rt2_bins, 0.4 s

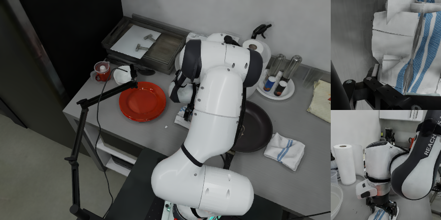R 495 170 33, -11 3 -99, -99 8 11, 89. Camera -210 11 1162, 50 21 -84, 40 -92 0

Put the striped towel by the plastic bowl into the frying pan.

0 128 128 128 128 127 126 52
